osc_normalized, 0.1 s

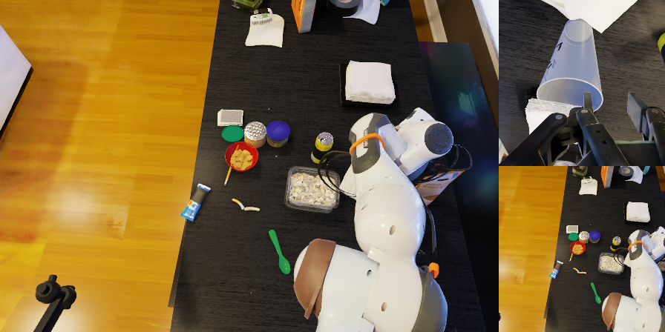R 824 -105 218, 48 14 -86, -38 92 -7, 40. Camera 170 128 1137, 43 13 -89, 29 -96 0

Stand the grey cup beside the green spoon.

[0.019, 0.013, 0.009, 0.000, 0.000, 0.000, 0.09]
